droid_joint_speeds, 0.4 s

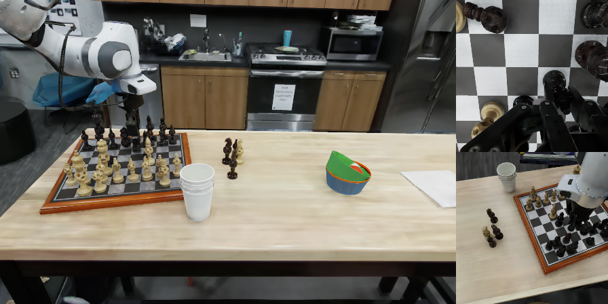R joints 10 26 -13 -99 6 126 61, 663 -20 62, 0 -1 -100, 92 39 0, 22. Camera -66 -458 481, 85 16 -49, 20 -98 3

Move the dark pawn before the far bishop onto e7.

[-0.01, 0.04, 0.01, 0.21, 0.00, -0.17, 0.01, 1.00]
